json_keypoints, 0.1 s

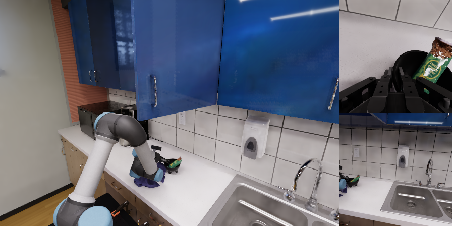R 633 204 57, 80 -20 -56, -8 -97 23, 10. Camera -179 -533 751, 72 64 -27, 66 -75 0
{"arm": {"points": [536.8, 228.2, 124.6, 634.5, 219.1, 54.0, 632.1, 189.6, 60.9]}}

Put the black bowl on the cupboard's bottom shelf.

{"arm": {"points": [536.6, 228.1, 144.0, 634.1, 214.1, 74.8, 632.5, 194.7, 79.3]}}
